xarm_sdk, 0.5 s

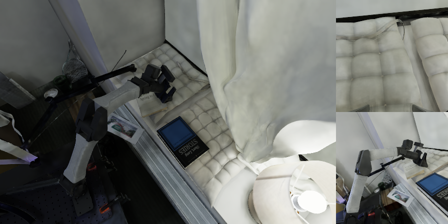R 563 225 88, 76 0 -65, 0 -100 0, 74. Camera 297 -271 891, 24 43 -87, 88 -48 0
arm.set_servo_cartesian([563.0, 225.2, 88.2, 179.6, -49.1, 0.2])
arm.set_gripper_position(846)

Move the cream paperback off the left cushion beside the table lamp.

arm.set_servo_cartesian([574.2, 221.5, 115.7, 179.2, -50.4, 0.7])
